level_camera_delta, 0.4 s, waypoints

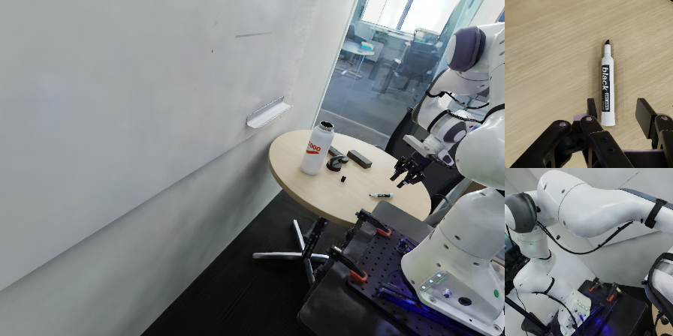R 727 599 955, -40 91 -9, -21 0 98, 43. Camera 685, 11 56 82, 98 -19 0

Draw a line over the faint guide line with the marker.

R470568496500501500501
